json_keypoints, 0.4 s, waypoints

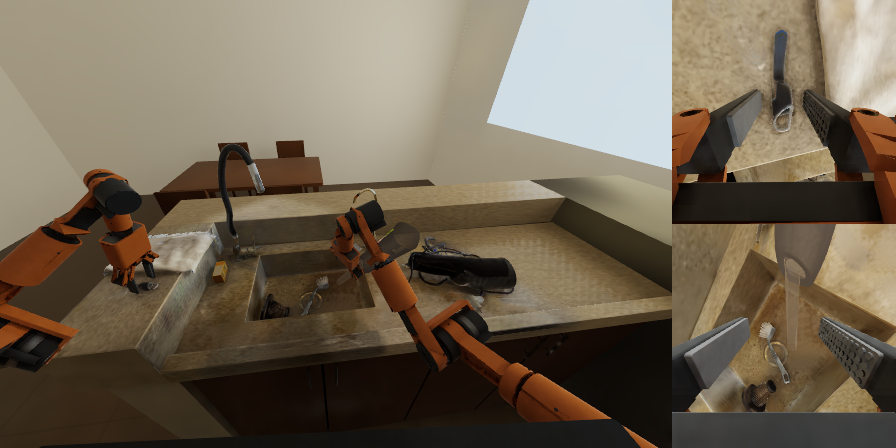R 609 -52 230, 49 -7 -87, -70 -62 -34, 72. L 497 545 306, 5 27 -96, 99 -17 0, 46. Base. Camera 53 0 792, 83 -2 -56, -3 -100 -1
{"right": {"points": [550.4, -43.5, 334.7, 641.2, -23.4, 246.1, 576.5, -80.4, 214.4]}, "left": {"points": [490.7, 512.1, 421.0, 529.4, 539.0, 305.7, 463.9, 550.0, 305.5]}, "base": [0.0, 0.0, 0.000]}

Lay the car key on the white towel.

{"right": {"points": [550.4, -43.4, 334.7, 641.2, -23.1, 246.1, 576.6, -80.1, 214.4]}, "left": {"points": [490.5, 515.4, 416.3, 506.4, 545.9, 300.8, 486.2, 549.3, 300.8]}}
